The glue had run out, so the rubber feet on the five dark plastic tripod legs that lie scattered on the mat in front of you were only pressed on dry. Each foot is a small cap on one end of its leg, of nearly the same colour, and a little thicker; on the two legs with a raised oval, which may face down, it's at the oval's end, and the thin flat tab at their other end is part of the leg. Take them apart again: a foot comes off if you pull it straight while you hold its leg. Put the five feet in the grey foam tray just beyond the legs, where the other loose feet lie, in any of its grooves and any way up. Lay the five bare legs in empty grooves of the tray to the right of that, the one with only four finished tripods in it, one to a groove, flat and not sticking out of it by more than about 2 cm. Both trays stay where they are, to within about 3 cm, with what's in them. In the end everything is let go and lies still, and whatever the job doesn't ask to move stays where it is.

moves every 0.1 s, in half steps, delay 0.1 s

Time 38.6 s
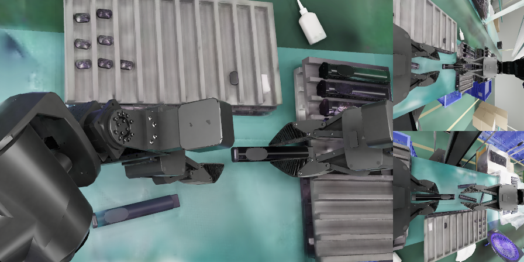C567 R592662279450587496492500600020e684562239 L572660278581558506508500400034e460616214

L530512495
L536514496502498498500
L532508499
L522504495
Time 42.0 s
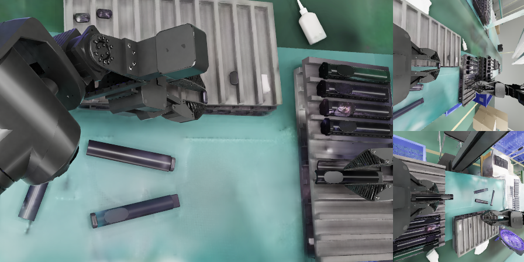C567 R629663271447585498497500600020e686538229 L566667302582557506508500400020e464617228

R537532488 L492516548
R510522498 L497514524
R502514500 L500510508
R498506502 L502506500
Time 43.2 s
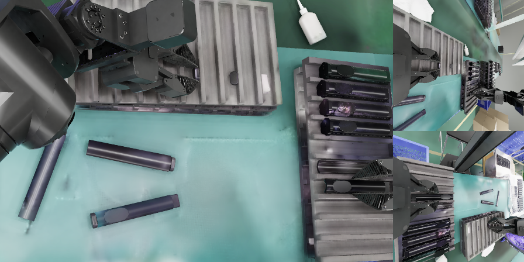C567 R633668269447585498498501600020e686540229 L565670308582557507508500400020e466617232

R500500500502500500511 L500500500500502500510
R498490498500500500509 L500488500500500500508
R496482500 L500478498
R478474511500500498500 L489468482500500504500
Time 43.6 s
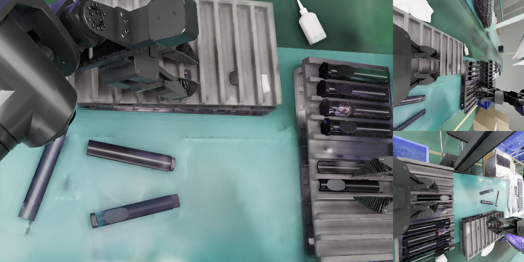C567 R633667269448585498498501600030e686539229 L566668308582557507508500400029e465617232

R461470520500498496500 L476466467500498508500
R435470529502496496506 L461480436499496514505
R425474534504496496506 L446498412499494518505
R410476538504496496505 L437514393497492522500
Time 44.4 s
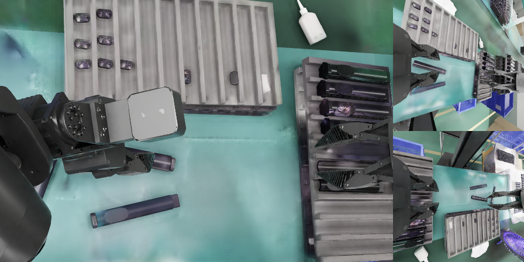C567 R607661280458591497496502600035e685552235 L543669276561578513519502402034e448607210

R400478541504496496500 L440528383491492522500
R408480540504496498500 L450536406493494518500
R412482538504496498500 L464540424495496512500
R435486531 L478538455496498506500
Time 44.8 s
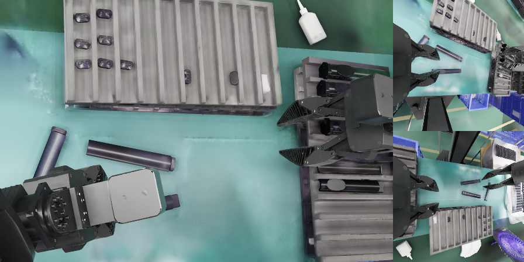C567 R591658287462593497495501600035e680570245 L533676258550586514524501403034e443601199

R447488518504496500500 L491532474
R476494511 L494518494
R488496503 L496508494
Re498508496
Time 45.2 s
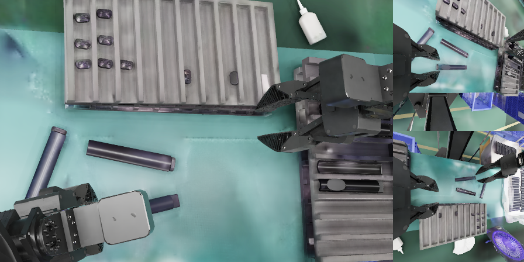C567 R584657289462593497493500600035e676578251 L532679256549586513524500403034e442599196

Re500508494
hold
hold
hold
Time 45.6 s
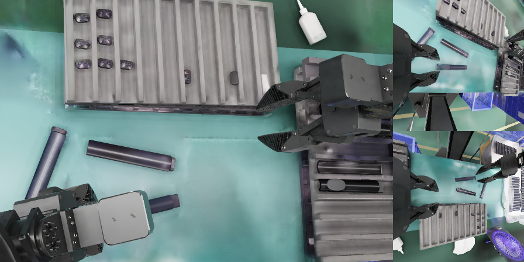C567 R584657289463593497493500600035e675579250 L532679255549586513524500403034e442599196

hold
hold
hold
hold
L502506498498500502500
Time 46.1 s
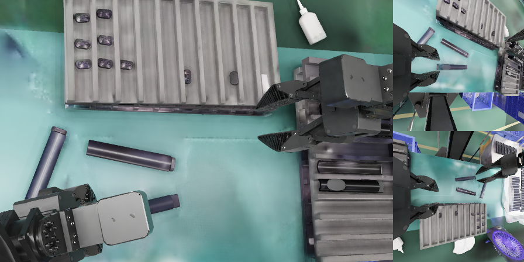C567 R584657289463593498493500600035e675579250 L532680255549586512524500403034e442599196

L504512496
L508518496
L506524496
L504520498
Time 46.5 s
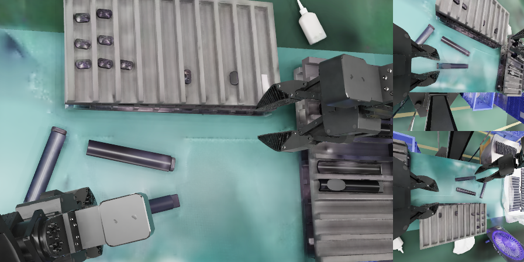C567 R584657289463593498493500600035e675579250 L533682254548587511524499403034e443600196

L502512500
L502504502500500500480
L502502502500500500480
L502500502502500500484
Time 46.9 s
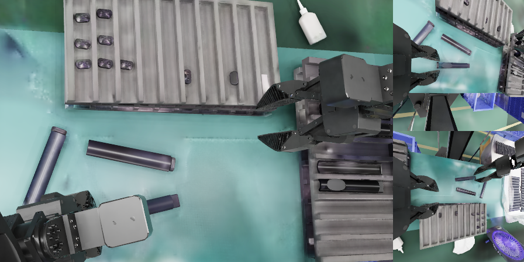C567 R584657289463593498493500600035e675579250 L533685254548587511524499403025e444601196

L502500502502500500494
L502488502500500500494
L504478502500502500494
L521458523502504500504
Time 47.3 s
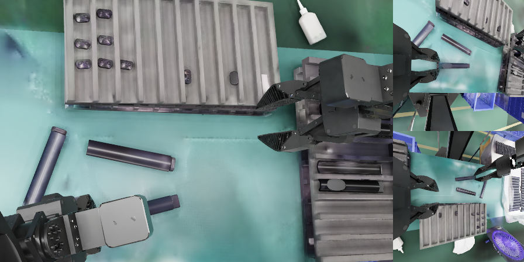C567 R584657289463593498493500600035e675579250 L533683254548587511524499403021e445602198

L534448538502506500500
L565440569504508498500
L582444586504512498500
L597444602504514496500
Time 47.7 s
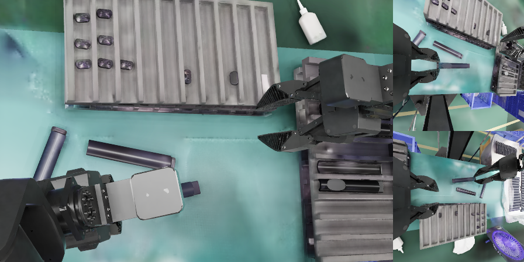C567 R584657289463593498493500600035e675579250 L543673264548587507518498402021e451609213

L595450604504514498500
L589454600506514500500
L582456592504512500500
L559468565502508500500e559502573
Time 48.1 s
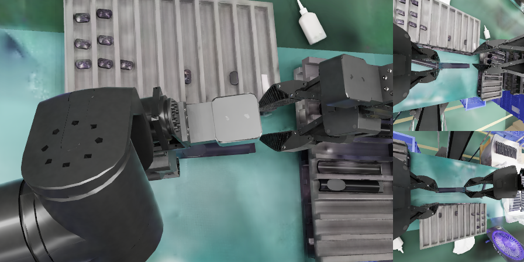C567 R584657289463593498493500600035e675579250 L560665282549587503509498400021e465615237

L538478546504506500500e542502540
L519494517
L506496510
hold
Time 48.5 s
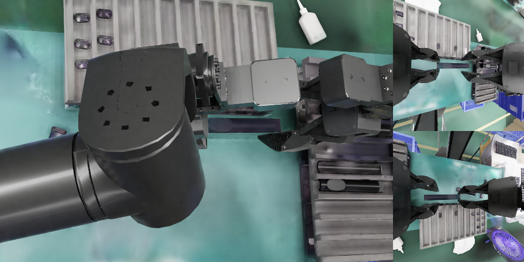C567 R584657289463593498493500600035e675579250 L564662287550587503507499400021e471615245

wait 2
R498510500
R496518502498498500500
R496530500
R498536500
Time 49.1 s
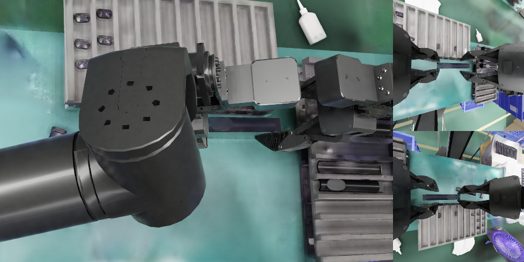C567 R584659290462593497492500600035e675580251 L564662288550587503507500400021e471615245

R498530498
R500520496
R500510500500498500465 Le508508490
R502506500500498500465 Le507508488
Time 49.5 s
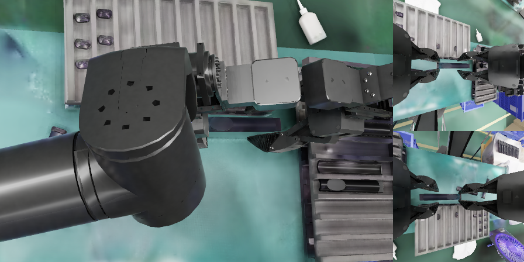C567 R583663290462593497492500600027e674582251 L564662288549587504507501400021e471615245

R502504498500500500474 L502504494
R500502498500500500481
R506500500500500500481 L492500498
R512500501500500500481 L486500499
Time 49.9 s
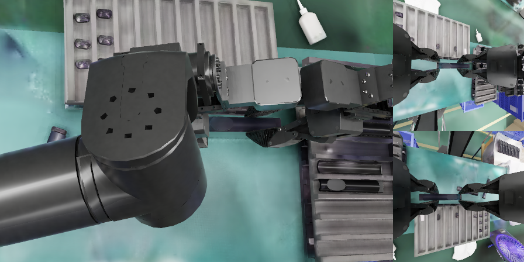C567 R583664289462592496491500600020e674581250 L565662288550587503507500400021e471616243

R526500503 L474502497
R540502506 L462504500
R547506510 L458508504e481504471
R553512514500506492490 L454512508498494506500e487504473
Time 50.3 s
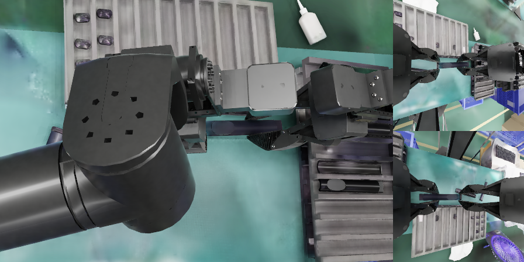C567 R583662288458591495488500599020e676579249 L564660285552585502503500400021e469616241

R553516516500508490490 L459516512498490506490
R514504503 L486506505500496502504
hold
hold
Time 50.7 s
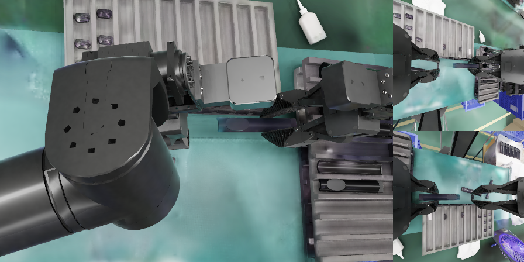C567 R590664290462592496491501600020e678576247 L558662287550587503507499400020e468616238

hold
R516500493 L494502508
R529498485 L493504514
R566498463500502500490 L487506527
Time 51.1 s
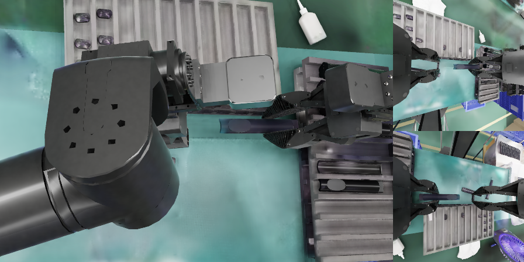C567 R593664289462592496491501600020e680570244 L558662288550587503507500400020e468616238

R592498448500504500490 L484508533
R619500434 L480510541
R623500428500504498490 L478512545
R632502420498506498490 L476512549e502500502
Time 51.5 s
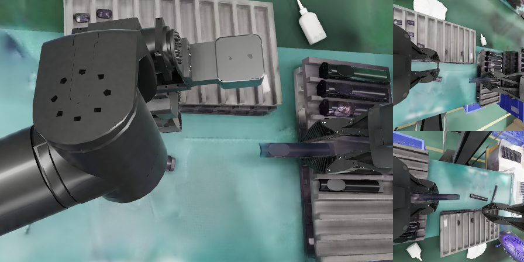C567 R611662278460592499493498600020e685549234 L555664295550587503507499400020e467616239

R636504418496506498490 L474514551e504500502
R621512428496504498490 L478516547
R607520437496504496490e488450497 L478518541500496500500
R570528457e494484506 L484516537
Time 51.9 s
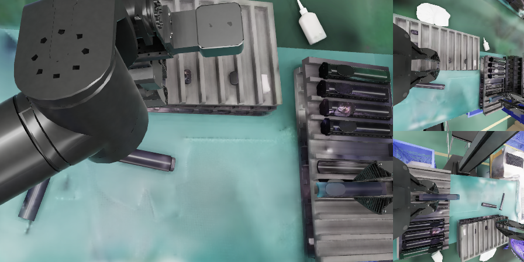C567 R634663265459591499495499600020e684531229 L551667304550587504507500400020e468615240

R545534472 L487518529
R513524487 L493514514
R504516494 L494510506
R500508498 L498504502
